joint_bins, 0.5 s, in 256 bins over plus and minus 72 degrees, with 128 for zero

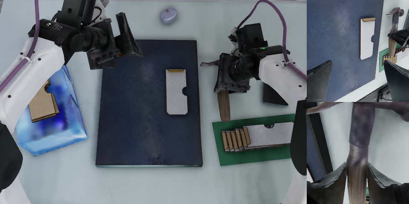R joints 10 115 80 -36 -10 16, 400 -193 36, 29 23 -93, -3 -97 -25, 31. L joints -18 109 95 -39 20 -34, 420 84 175, 42 -51 -75, 2 -82 57, 84. Camera -4 2 880, 39 1 -92, 2 -100 0

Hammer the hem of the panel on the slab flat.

125 118 109 152 107 146 55 128 128 128 128 128 128 250
